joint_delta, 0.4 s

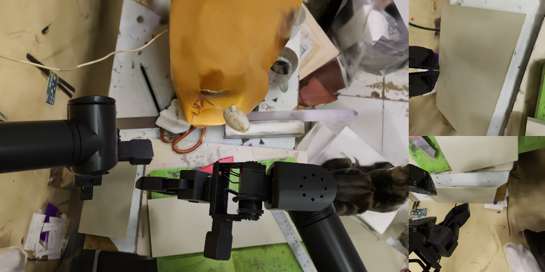R joints -17 -22 30 -91 63 -60 37, 333 71 119, 3 82 -57, 2 57 82, 35. L joints 96 159 53 -84 59 67 -35, 317 229 10, -36 24 -90, -92 -26 29, 0. Camera 245 -57 1001, 23 1 -97, 6 -100 0

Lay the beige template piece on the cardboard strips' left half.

R500500500500500500500499 L503503500503499498499500
